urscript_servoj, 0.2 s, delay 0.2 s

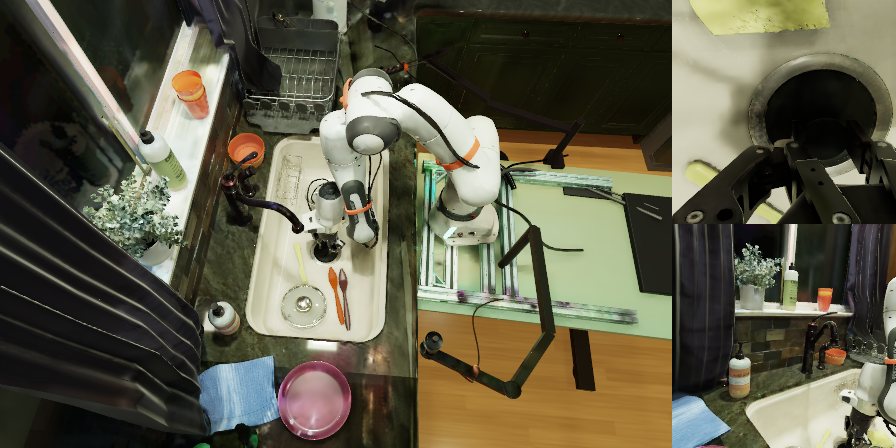R joints 1 46 4 -143 -12 194 -50, 402 84 -202, 7 11 -99, -90 44 -1, 35. Camera 261 698 1221, 7 -45 -89, -99 -14 -1
servoj([0.0134, 0.8099, 0.0711, -2.4945, -0.2068, 3.3857, -0.8663])
rq_move(154)

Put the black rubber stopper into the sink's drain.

servoj([0.0224, 0.8926, 0.0610, -2.4390, -0.2092, 3.4105, -0.8652])
rq_move(255)
